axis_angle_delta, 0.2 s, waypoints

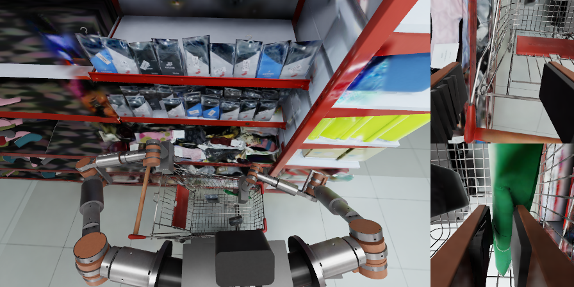R 331 -115 272, -3 11 -99, 99 -11 -4, 12. L 439 265 570, 10 -9 -99, -99 0 -10, 49. Camera 25 55 1538, 48 -2 -88, -4 -100 0

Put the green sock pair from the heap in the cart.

right position: -2.7 -1.2 -8.1; rotation: -0.87 -0.34 0.35 4.0; gripper: 0.0
left position: 0.0 0.0 0.0; gripper: 5.0
